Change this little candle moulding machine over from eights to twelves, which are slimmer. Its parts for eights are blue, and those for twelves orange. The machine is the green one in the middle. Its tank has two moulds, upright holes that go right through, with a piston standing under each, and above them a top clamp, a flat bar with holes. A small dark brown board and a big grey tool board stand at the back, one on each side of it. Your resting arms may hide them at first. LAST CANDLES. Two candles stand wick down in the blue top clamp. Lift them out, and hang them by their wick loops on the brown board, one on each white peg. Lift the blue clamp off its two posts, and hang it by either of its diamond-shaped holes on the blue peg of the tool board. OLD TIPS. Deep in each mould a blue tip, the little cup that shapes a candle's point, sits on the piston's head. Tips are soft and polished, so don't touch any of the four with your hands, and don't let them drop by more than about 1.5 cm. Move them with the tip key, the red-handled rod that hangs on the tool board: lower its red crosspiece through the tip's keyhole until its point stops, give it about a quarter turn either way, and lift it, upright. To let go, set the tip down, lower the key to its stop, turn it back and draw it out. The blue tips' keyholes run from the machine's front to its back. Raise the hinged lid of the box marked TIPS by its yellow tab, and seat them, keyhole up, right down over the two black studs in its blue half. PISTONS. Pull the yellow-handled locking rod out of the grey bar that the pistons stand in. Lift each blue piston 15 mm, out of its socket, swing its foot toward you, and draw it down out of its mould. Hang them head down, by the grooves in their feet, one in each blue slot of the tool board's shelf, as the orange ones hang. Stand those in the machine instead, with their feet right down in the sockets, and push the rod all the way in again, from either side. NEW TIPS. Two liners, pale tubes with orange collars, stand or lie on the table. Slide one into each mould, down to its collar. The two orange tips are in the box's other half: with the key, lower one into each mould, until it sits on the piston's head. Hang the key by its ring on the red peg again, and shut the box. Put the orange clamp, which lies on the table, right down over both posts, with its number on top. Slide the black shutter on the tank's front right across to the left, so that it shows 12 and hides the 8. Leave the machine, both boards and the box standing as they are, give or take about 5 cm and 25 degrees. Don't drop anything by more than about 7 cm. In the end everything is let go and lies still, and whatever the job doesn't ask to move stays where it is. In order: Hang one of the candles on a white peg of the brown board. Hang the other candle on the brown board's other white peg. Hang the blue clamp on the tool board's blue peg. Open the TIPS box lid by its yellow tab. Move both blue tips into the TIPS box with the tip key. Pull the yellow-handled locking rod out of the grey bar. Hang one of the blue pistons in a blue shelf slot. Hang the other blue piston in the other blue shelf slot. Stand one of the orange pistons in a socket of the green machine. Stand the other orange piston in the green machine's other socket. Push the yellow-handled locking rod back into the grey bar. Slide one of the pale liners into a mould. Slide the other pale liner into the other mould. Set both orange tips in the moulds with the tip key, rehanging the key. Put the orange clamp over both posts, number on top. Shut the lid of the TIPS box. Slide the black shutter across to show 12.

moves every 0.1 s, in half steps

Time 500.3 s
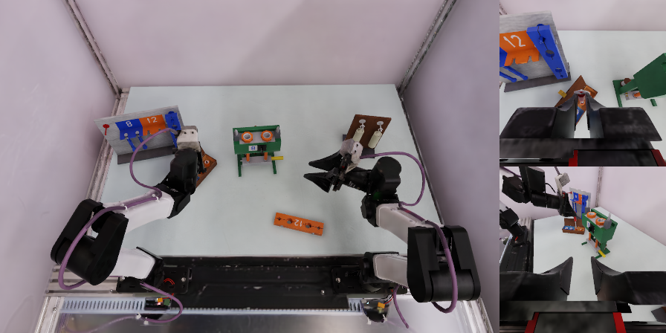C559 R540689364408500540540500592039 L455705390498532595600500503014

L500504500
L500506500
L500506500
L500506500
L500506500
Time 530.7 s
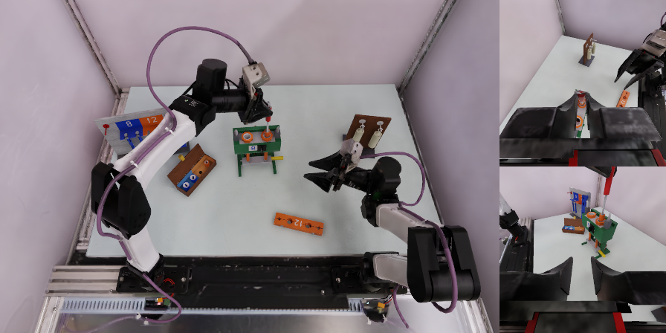C559 R540689364408500540540500592039 L514661395590531532533500406014

hold
hold
hold
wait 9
L498504500
L498504500
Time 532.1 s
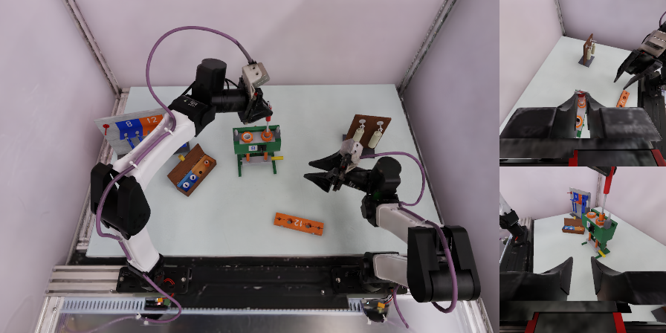C559 R540689364408500540540500592039 L514661395590531532533500406014

L496506501
L496504501
L498502500
L500502500
hold
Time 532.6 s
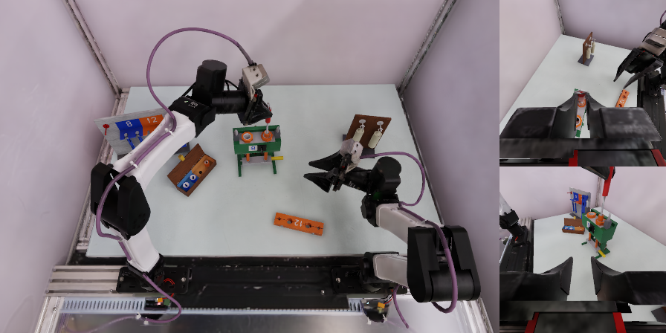C559 R540689364408500540540500592039 L514662394590532531533499406014

L498502502
L500502502
L500504502
L500504502
L500506502
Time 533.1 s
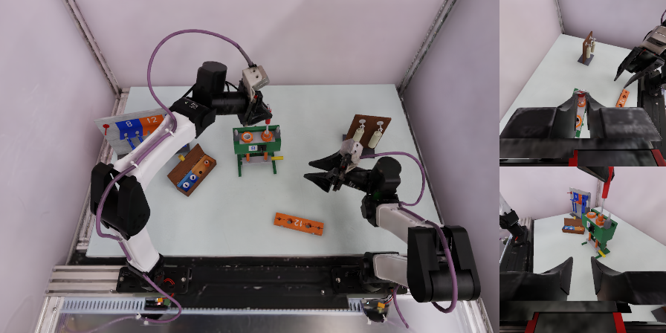C559 R540689364408500540540500592039 L514663394590532531533499406014

L501504504
L500504502
L501504504
L500504502
hold
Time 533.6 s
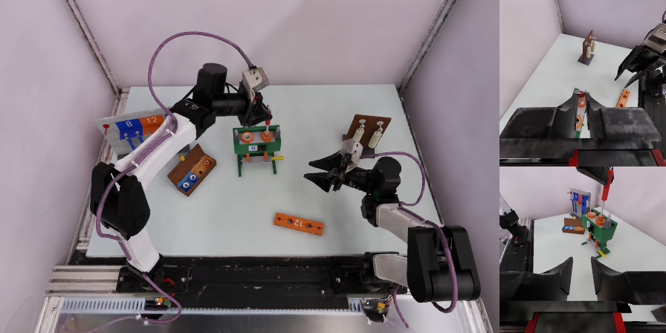C559 R540689364408500540540500592039 L514664394590532531533499406014

hold
hold
hold
hold
hold
hold
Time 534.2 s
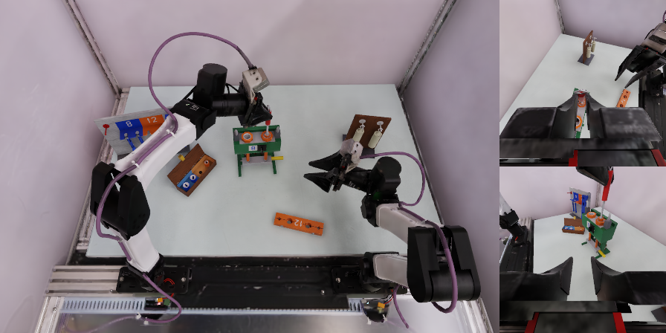C559 R540689364408500540540500592039 L514665394590531531533500406014

hold
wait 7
L500502502
L498504502
L498508502
L500512502
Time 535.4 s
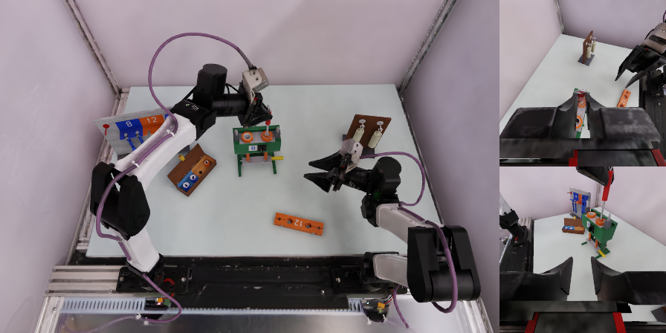C559 R540689364408500540540500592039 L514665394590531531533500406014

L502514502
L502514502
L502516502
L502516502
L502512502
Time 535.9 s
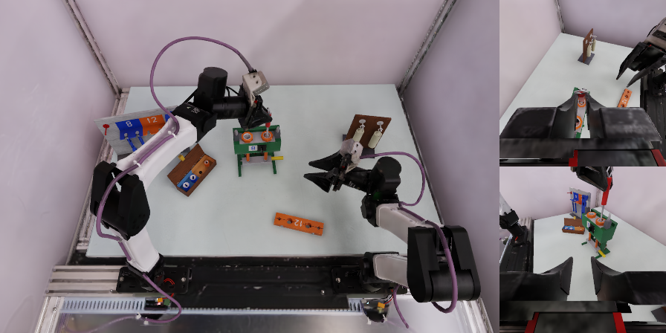C559 R540689364408500540540500592039 L514667394590531531533500406014

L502506502
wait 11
L498504502
L498506502
L498508502
L498510502
L498514502
L498516502
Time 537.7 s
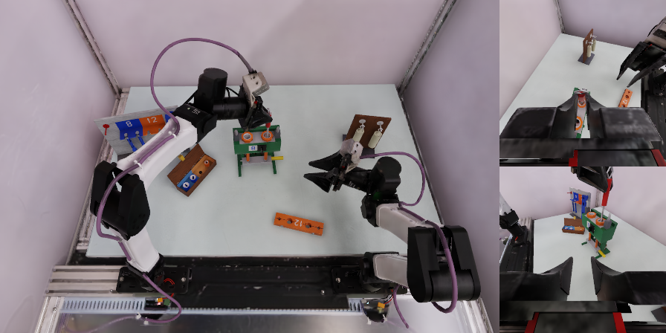C559 R540689364408500540540500592039 L514668395590531531533500406014

L498518502
L498518502
L498520502
L500520502
L500522502
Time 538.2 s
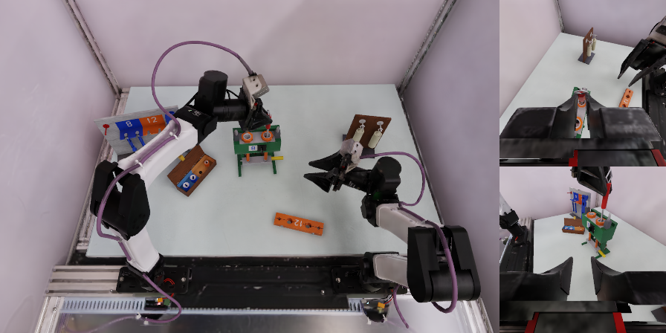C559 R540689364408500540540500592039 L514670395590531531533500406014

L500520502
L498518502
L500514502
L500512502
L500512502
L498512502
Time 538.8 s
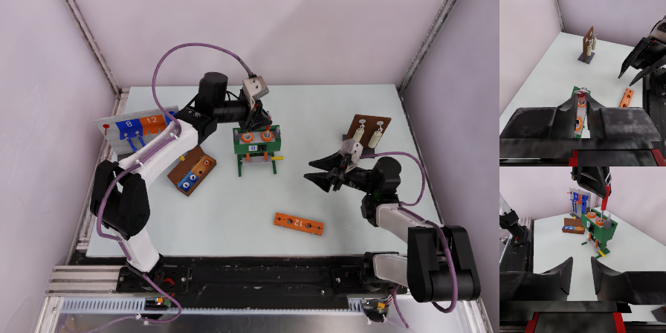C559 R540689364408500540540500592039 L514671395590530531533500406014

L498512502
L500510502
L500508502
L500508502
L500508502
L500506502
L500506500
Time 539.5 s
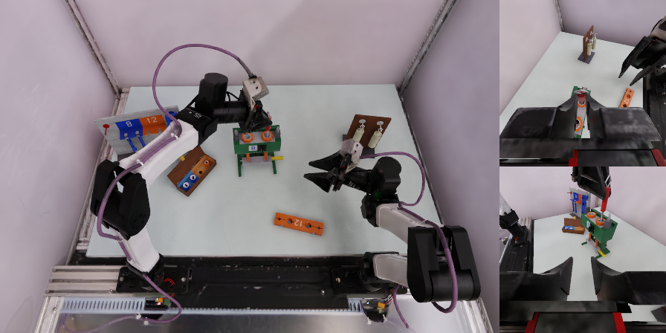C559 R540689364408500540540500592039 L514671395590531531533500406014

L500504500
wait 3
L498504500
L496504501
L496506499
L496506501
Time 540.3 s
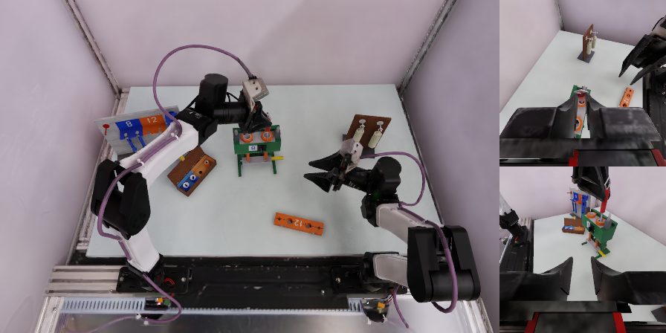C559 R540689364408500540540500592039 L514673394590531531533500405014

L496506501
L498506500
L498506500
L498506500
L498508502
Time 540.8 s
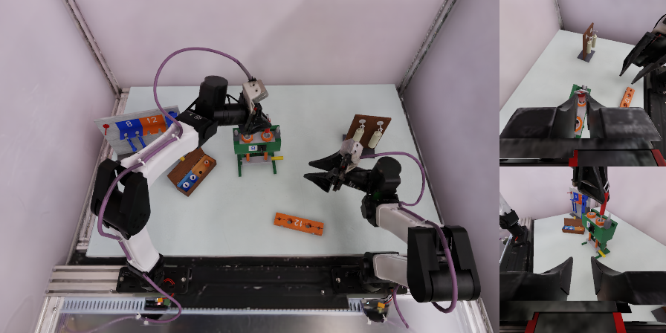C559 R540689364408500540540500592039 L514674394590531531533500405014

L500508502
L500508502
L500510502
L500508502
L500508502
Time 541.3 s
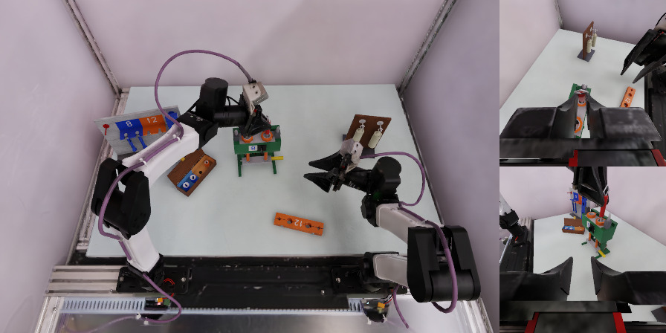C559 R540689364408500540540500592039 L514676394590531531532500405014

L500506502
L498506500
L498506500
L498506500
L498506500
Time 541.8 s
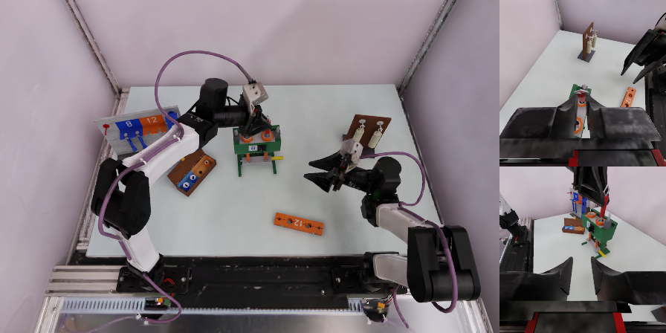C559 R540689364408500540540500592039 L514676395590530531532500405014

L498506500
L498506500
L498506500
L498506500
L498506500
L498506500
L498506500
L498506500
L498508500498496500490
L496508501
L498508500498490500490
L498506502498488500490
L498506502498482502490
L497506505496478503490
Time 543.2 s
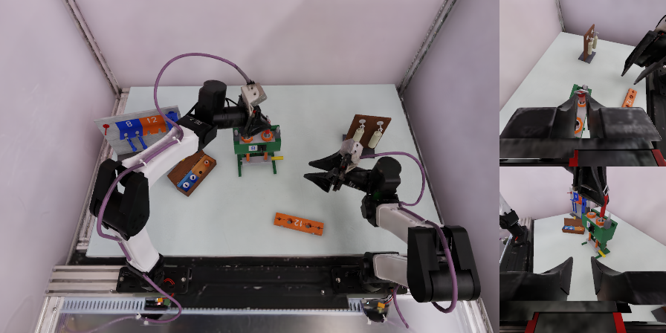C559 R540689364408500540540500592039 L514676395590528533534500406014

L497506505496474503490
L497506505496472503490
L497506507496470503490
L497506507496468503490
L497506507496468503490
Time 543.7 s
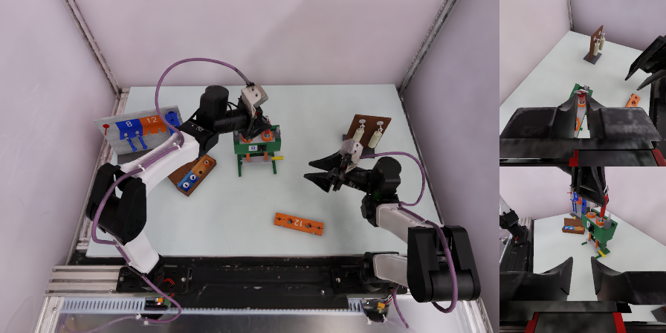C559 R540689364408500540540500592039 L514676395586528544545500411014

L497506507496468503490
L497506507496468503490
L495506507496468503490
L495506507496470503490
L495506507496470503490
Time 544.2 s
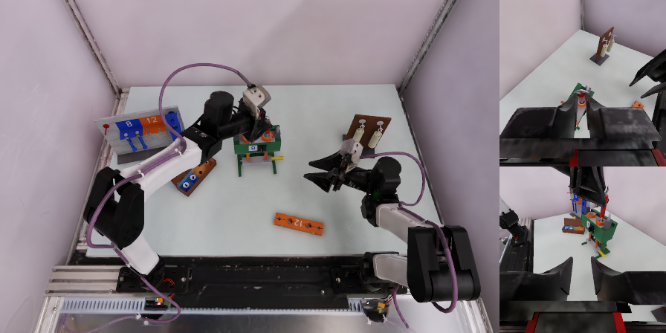C559 R540689364408500540540500592039 L514676395579529554556501417014

L495506505496470501490
L495506505496468501490
L495506505498468500490
L495506505496468501490
L493506505496468501490
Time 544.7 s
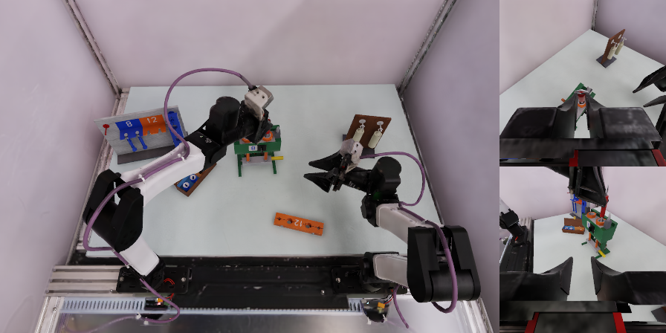C559 R540689364408500540540500592039 L514676395570529565568501427014

L493506505496470501490
L493506505496470501490
L492506503496470501490
L490506503496468499490
L490506503496468499490
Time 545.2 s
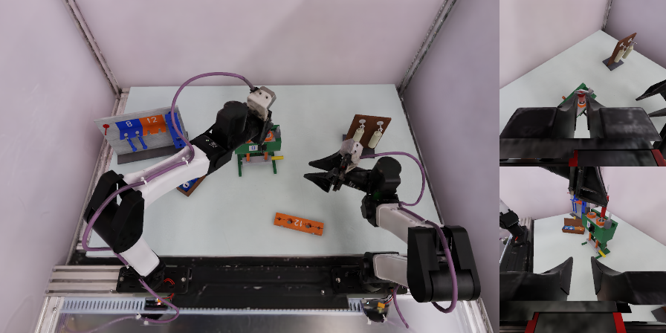C559 R540689364408500540540500592039 L514676396562529573576501435014

L490506503496468499490
L490506503496470499490
L492506503496470499490
L492506503496470499490
L494506503496470499490
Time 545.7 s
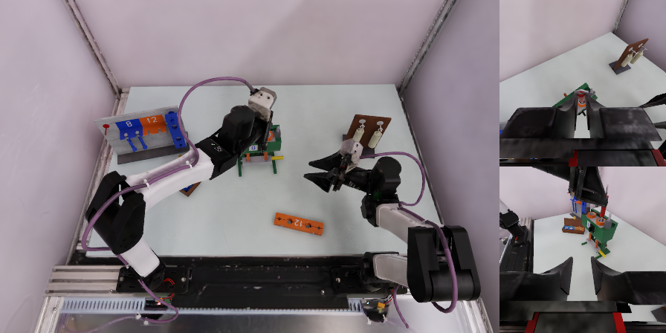C559 R540689364408500540540500592039 L513676396550529582585501448014

L494506503496470499490
L497506505496470501490
L497506505496472501490
L497506505494472501490
L494506503494474501490
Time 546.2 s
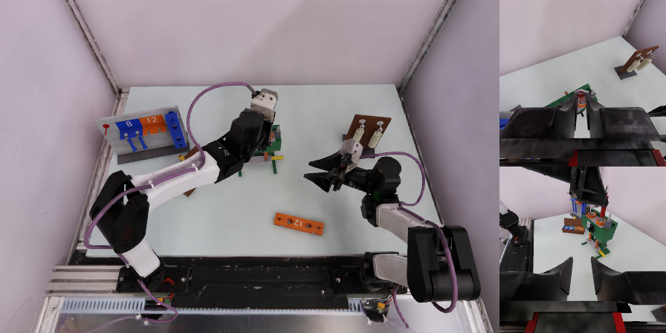C559 R540689364408500540540500592039 L513676396539528588591500459014

L494506503494474501490
L494506503494474501490
L494508503494476501490
L494506503494476501490
L496506503494478501490
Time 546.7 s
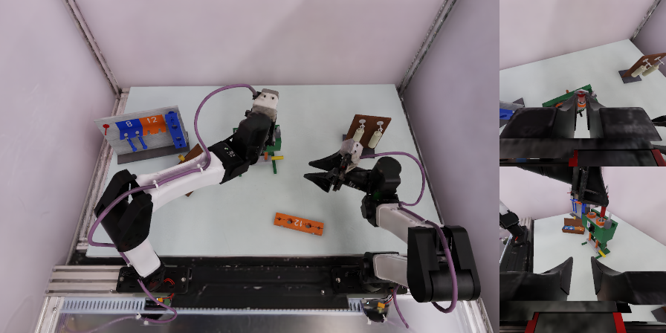C559 R540689364408500540540500592039 L512676396529528591595499469014

L496508503494478503490
L496508503494480503490
L496506503496480501490
L496506501496482501490
L496506501496482501490
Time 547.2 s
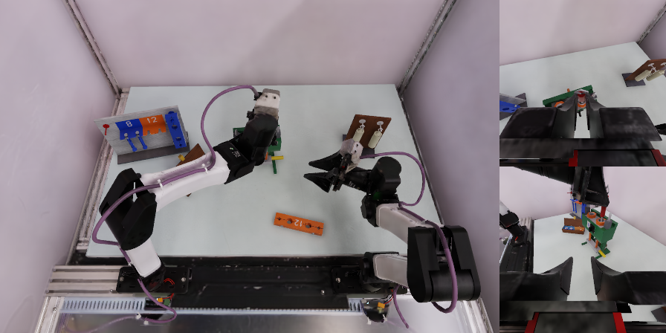C559 R540689364408500540540500592039 L512676396523528593597499477014

L496506501494482501490
L496506503494484503490
L496508501494484503490
L496506501496486503490
L496506501496486503490
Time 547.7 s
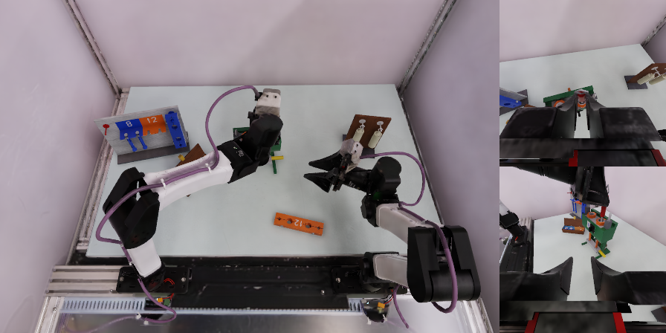C559 R540689364408500540540500592039 L512676396517528594599499483014

L498506500496488503490
L498506500496488503490
L498506500496488503490
L498506500496490503490
L498506500496492503490
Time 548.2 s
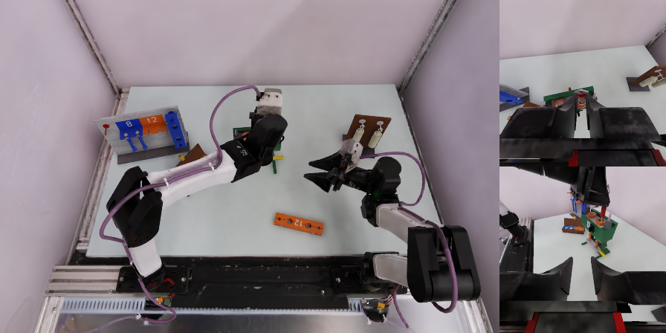C559 R540689364408500540540500592039 L512676397512529595599499488014

L496506499496494501490
L498506498
L498506498
L500506498
L500506498
